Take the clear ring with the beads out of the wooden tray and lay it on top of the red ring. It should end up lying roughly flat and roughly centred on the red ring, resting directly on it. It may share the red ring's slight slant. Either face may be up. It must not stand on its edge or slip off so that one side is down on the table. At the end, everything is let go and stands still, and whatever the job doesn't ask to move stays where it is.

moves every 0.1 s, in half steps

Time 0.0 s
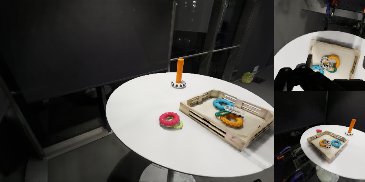C528 R626509346521597489424509435088e665441246

R501528512498504500500
R499556523498510502500
R499554525498510502500
R499570533497522505490
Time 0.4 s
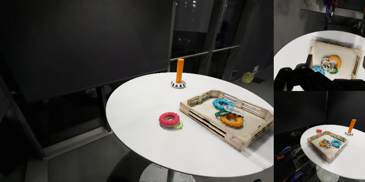C528 R626515347521597488423508437087e664440248

R498576537493534508490
R497562533496532509493
R498570537494538509494
R495574542492544512493
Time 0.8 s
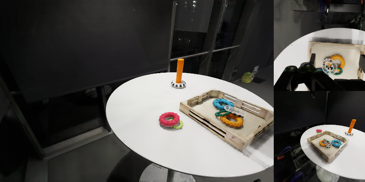C528 R626525351516597482414504450075e661439254

R495556534496536509493
R495564536494538509493
R494570540494542509494
R494554532496534509495
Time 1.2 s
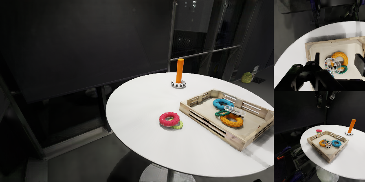C528 R626535355508597476406499466064e659439262

R497562535494538509493
R496570540494542509493
R496552531496534509495
R497562535494538509494
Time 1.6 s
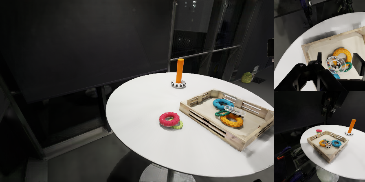C528 R626543359501596472402495481057e657439268

R496570540494544509493
R495552534495536507500
R498562537493538508493
R496570540494542509494
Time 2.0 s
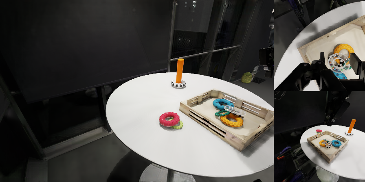C528 R625552362493595469400492498049e655440275

R495552536495534507500
R500562539493538508495
R496568542491542508495
R498552537495534507500
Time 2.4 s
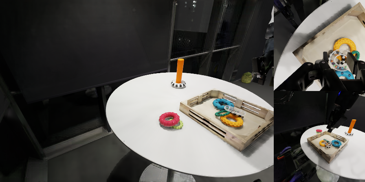C528 R625562366482593468402488518039e653442283

R498560541493538508500
R498562541493540508500
R498552539495536507500
R500552537497528505500
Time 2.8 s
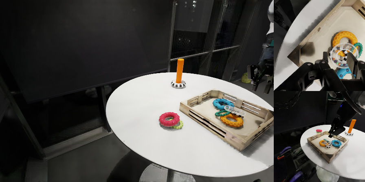C528 R624571370474591468407485534039e651445290

R499546535498520502500
R498540531498516502500
R498534529498514502500
R499528527498514502500
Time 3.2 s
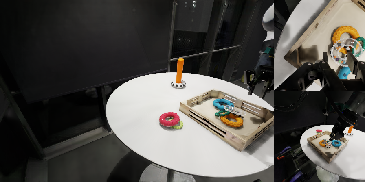C528 R624577371471591469410485540039e650447294

R501522526500512502500
R501520524500510502500
R501518522500510502500
R499518523500510502500
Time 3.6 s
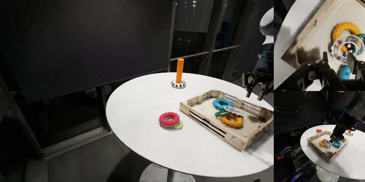C528 R624581373469590469411485544039e649449297

R501516522500508502500
R500510520500506502500
R500506518500506502500
R500502518
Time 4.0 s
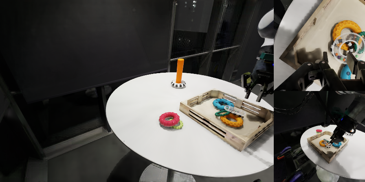C528 R624583374469590469412485545039e649449299

R499498516
R501498516
R501498514
R501498512
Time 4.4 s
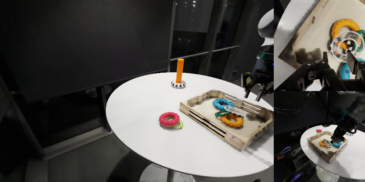C528 R624583375468590470413484546039e649450299

R500500508
R499502504
hold
hold
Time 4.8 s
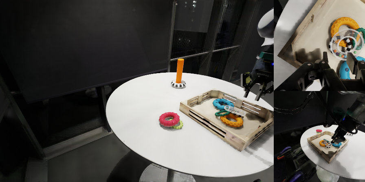C528 R624583376467590470413484547039e649450300

hold
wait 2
R486524493
R475546487498500502500
R474554485
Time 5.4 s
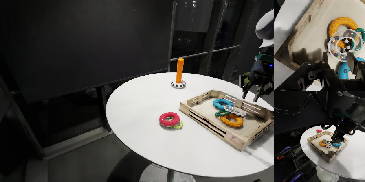C528 R622585376467589470414484547039e648451301

R477562478
R481556479
R486548481498496502500
R488538482
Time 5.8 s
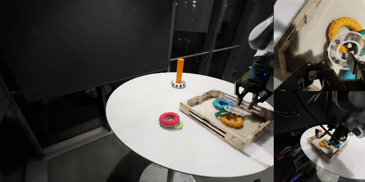C528 R618594374466589469414484549039e646454305

R493526485
R495520487
R495516487
R495516487
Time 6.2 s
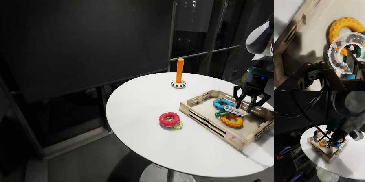C528 R617597373466589468414484549039e645455307

R497516486
R497516486
R497516484
R497514486
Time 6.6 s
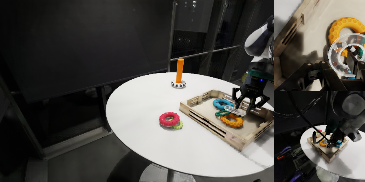C528 R616599372466589468414484549039e645456308

R499512486
R501508487
R502504489
R502502489
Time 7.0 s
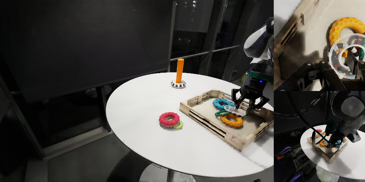C528 R616600372466589468414484548039e644456308

R502500489
R502500489
R500498492
R501496494
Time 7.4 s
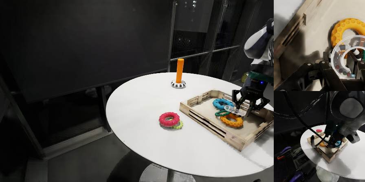C528 R616601371466589468413484547039e644456308

R499494496
R502494498
R502492500
R504492499
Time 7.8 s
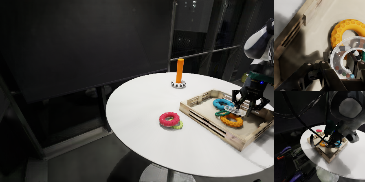C528 R616601371466589468413483547039e644456308

R502494500
hold
hold
hold
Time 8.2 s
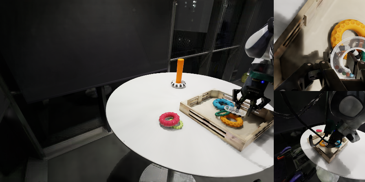C528 R616600371466589469413483547039e644455307

hold
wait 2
R500502500500500498461
R500502500500500498461
R500502500500500500464
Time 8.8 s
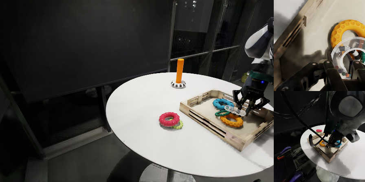C528 R616600370466589469413483546025e644455307

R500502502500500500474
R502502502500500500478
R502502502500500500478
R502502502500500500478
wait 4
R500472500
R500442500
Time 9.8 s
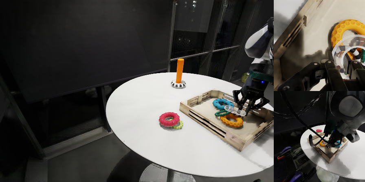C528 R616599371466589469413483547022e644455306

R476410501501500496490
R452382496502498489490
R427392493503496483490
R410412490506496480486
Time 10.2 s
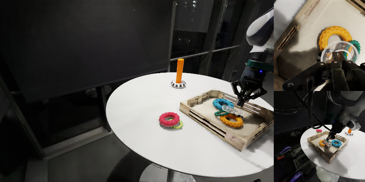C528 R610587372469591471412485546003e644451300

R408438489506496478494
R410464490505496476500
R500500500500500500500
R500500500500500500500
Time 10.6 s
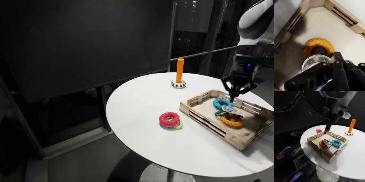C528 R599581369476593472410490543000e641448295

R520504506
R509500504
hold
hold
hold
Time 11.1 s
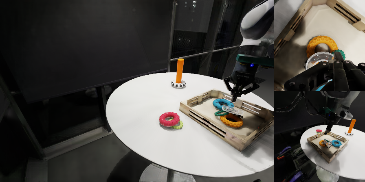C528 R601581370475593472411490545000e642449295

R514504509503490504514
R532506518504480507511
R549510527504470511521
R562514532505462513512
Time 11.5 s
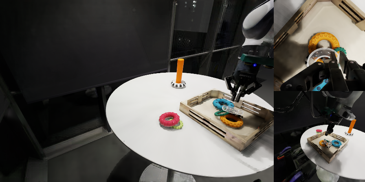C528 R604582372474593472408485536017e643449296

R562516534505460513523
R556516533502460512515
R545514529502466510513
R536512527501472506506
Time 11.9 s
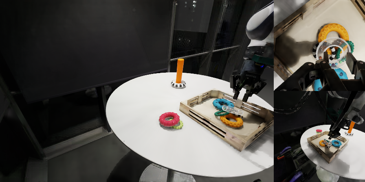C528 R612583375473592471405478520037e645450299

R531510522501478504500
R526508519498480502500
R526506517498484502500
R526506517498484502500
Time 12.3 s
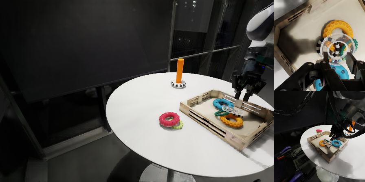C528 R615584377473592471404475512037e646451301

R526506517498486500500
R528506515498486500500
R521506512496490501500
R517504511496492499500
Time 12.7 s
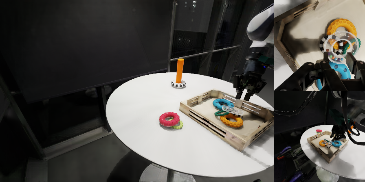C528 R617585378473591470404473507037e646452302

R512504508496494499500
R510502508498496498500
R509502506
R509502506
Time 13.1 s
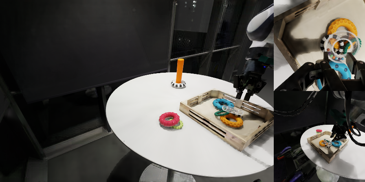C528 R618585379473591470404473506037e646452303

R509502506
R507502505
R505502503
hold
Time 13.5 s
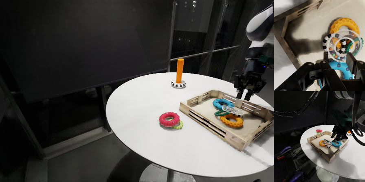C528 R619585379474591469404474505037e646453304

hold
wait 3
R494524491497498496500
R490544484495496495500
R488552482494496493500
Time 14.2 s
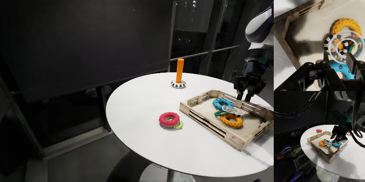C528 R619588378475591467403475504037e646454305

R482558481494496493500
R481554488499498494500
R482546494501498496500
R485538497
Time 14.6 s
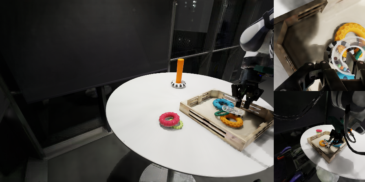C528 R618595375477590463403477503037e644457309

R485532499
R486528501
R486526501
R488520501
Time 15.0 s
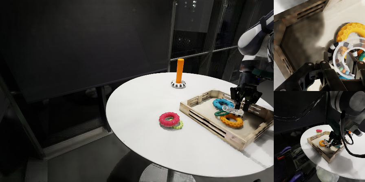C528 R617598374478590462403478503037e643458310

R487520499
R487518499
R485518499
R485516499
